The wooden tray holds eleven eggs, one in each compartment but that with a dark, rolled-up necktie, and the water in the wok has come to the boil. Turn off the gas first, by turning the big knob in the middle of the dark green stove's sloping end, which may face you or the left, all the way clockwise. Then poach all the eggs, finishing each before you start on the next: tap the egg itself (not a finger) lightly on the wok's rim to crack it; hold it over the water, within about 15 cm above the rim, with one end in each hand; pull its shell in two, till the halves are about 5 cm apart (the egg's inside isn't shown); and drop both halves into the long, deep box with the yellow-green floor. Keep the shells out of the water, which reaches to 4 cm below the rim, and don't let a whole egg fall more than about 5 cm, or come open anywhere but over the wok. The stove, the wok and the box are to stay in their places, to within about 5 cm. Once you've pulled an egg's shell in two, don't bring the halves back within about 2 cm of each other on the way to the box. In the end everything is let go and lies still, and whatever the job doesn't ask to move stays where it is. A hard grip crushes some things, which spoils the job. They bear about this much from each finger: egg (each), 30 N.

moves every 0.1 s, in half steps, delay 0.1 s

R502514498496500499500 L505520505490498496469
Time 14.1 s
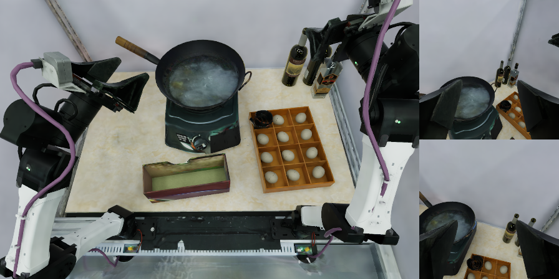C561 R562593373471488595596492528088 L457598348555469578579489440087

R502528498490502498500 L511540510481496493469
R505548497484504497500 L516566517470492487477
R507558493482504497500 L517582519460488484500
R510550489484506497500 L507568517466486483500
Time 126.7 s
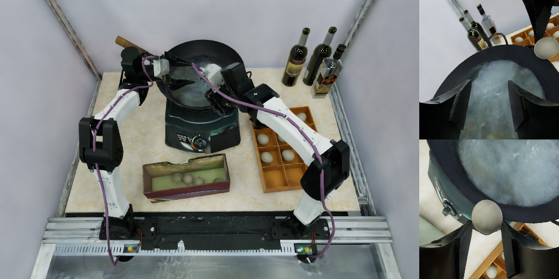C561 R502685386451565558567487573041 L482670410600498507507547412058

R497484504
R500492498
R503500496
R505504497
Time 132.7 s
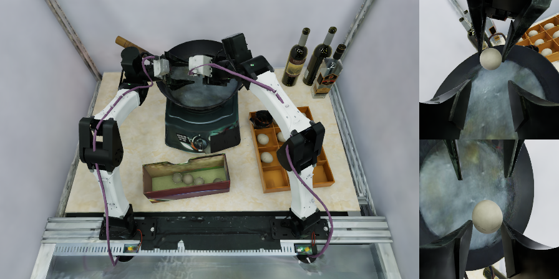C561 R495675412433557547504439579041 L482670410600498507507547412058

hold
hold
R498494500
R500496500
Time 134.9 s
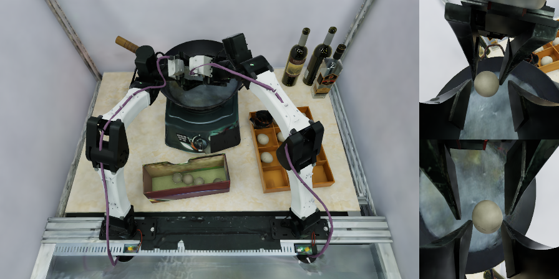C561 R495676412432557546504440580041 L494669408600499505505547412058

L500500510
L501500508
L501498508
L501498504
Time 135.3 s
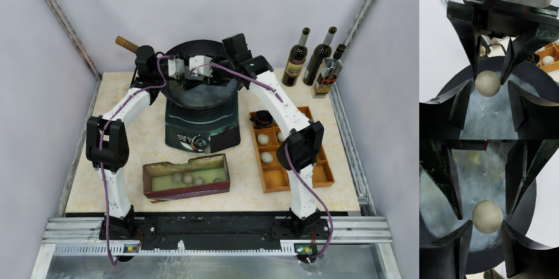C561 R495676412432557546504440580041 L493669409600499506506547412058

hold
hold
hold
hold
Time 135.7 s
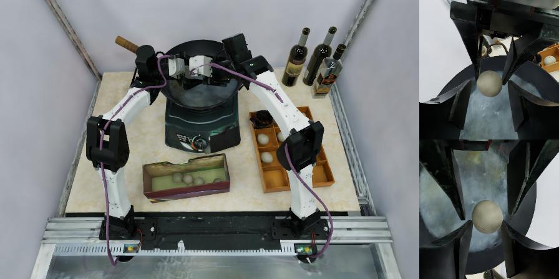C561 R495676412432557546504440580041 L494669409600499507507547412058

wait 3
L500500500500500500492
L500500500500500500492
L500500500500500500484
L500500500500500500484
L500500500500500500484
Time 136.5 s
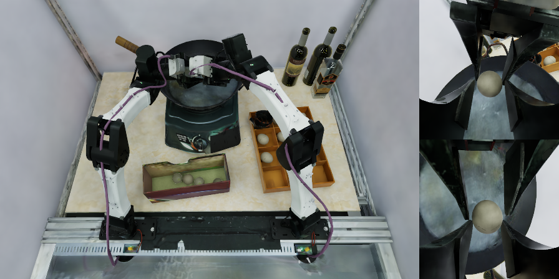C561 R495676412432557546504440580041 L494669409600499507507547412044

L498500500500500500489
L498500500500500500491
L498500500500500500492
L498500500500500500492
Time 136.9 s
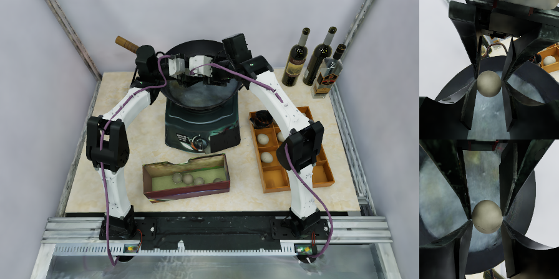C561 R495676412432557546504440580041 L494669409600499507507547412039

R504498499 L494496499
R508498501 L490492496
R516500503 L483486495
R521500505 L477480492
R527500506 L471472489
R535498510 L468464487
R541498513 L460458486
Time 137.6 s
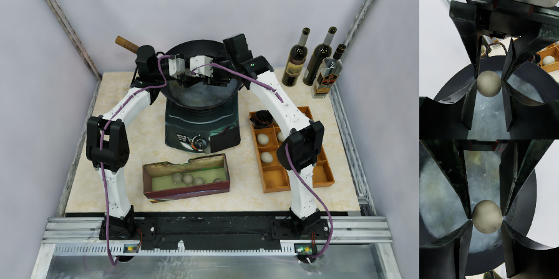C561 R495676412431556545503440580041 L494670409600499507506546411039

R548496514 L454450483
R545496487497512493490 L442448456500496500490
R539496460492522489490 L430448430500492502490
R536498439488530486490 L419452408497488504490
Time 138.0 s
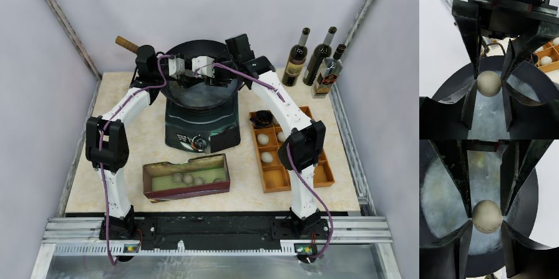C561 R494676410428556541501442581041 L493669407600500506506544410039

R539500433484540483490 L416454404497484506490
R548512439481548479490 L419466408497482506490
R555528444478554474490 L422482415495480505490
R559536463477550476490 L433496439493482505490
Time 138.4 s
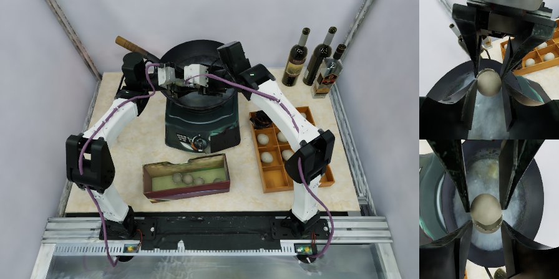C561 R492672397432558544506444583041 L485664392599502510508542410038

R527536442475540482490 L452506434491486505490
R503534419474532486490 L461512427491486507490
R497530404474532488490 L457520412487484506490
R501526419478528488490 L461508427493486505490
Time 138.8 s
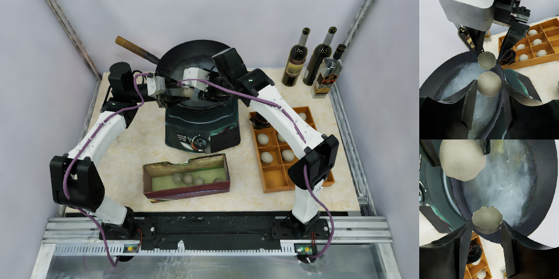C561 R496675390446567550516450585041 L479664382598505517514538409038

R506524422477530490490 L459506427495486505490
R508528424478532488490 L459520429493486505490
R506536414476534488490 L456540420487484506490
R504534424478528488490 L462534433489488504490
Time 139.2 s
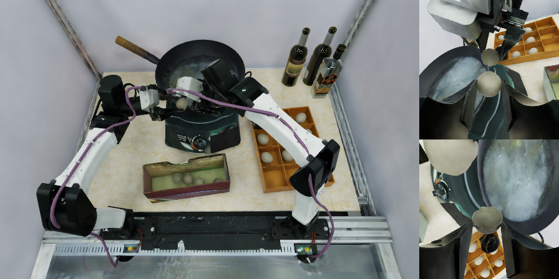C561 R494676378452572550524456587041 L474664370597508523518537409038

R506538424478528488490 L466532436491488505490
R510540427480530487490 L464542436491488505490
R509546418478532486490 L461558425487486506490
R507540428482526487490 L467550438489488504490
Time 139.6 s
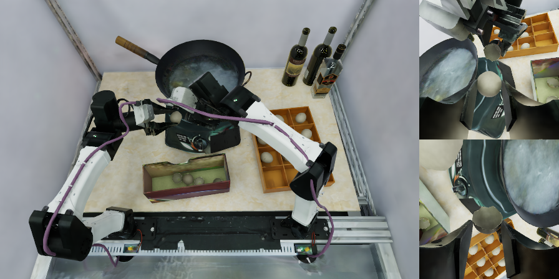C561 R492679367459578548531462587041 L469668360595511528523534409038

R509544431482526487490 L469550440491490505490
R512546435484528487490 L471560443491490505490
R513554429484530487490 L466578436487488506490
R510546437486524488490 L472564445489490504490
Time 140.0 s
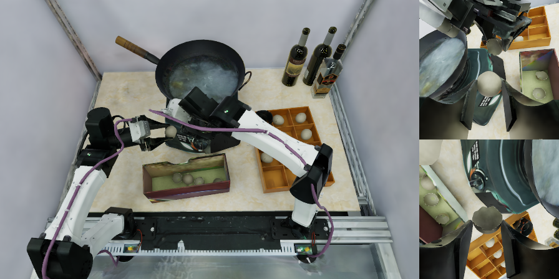C561 R490685357466582545537468587041 L465674351594514532526531409038

R510546439486524488490 L474562447491492505490
R511546445488526488490 L474568449491492505490
R510556439486526486490 L473582443487490504490
R511554445488522486490 L476570450489492502490
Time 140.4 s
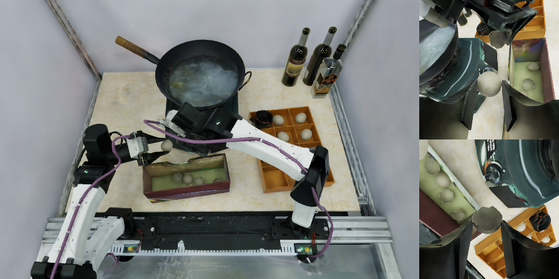C561 R489690348471586542543472586041 L462682342592517536530530409038

R512548451490522486490 L481562454491494503490
R512544461492520487490 L484554461492496501490
R514542466492520487490 L486556463490498500490
R513540468492516485490 L489550466490498500490
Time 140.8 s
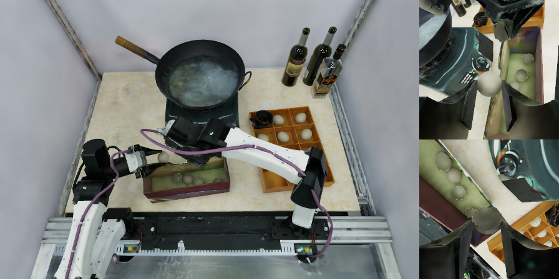C561 R488695341474588540549476584041 L458689336589520540534530411038

R515538472492514485490 L493540468492502499490
R516538476495512483490 L497536469492504497490
R516540478495510483490 L498532473492504497490
R517540480495510481490 L500530474495504495490
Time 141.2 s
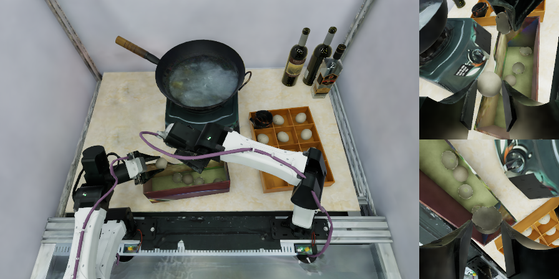C561 R487697337475589539553479582041 L456693333588522543536528411038

R515538480495510481490 L502526472495506495490
R515538482497510481490 L500526474495504495490
R515538484497508481490 L502520476495506495490
R516538488497506481490 L505518481497506493490
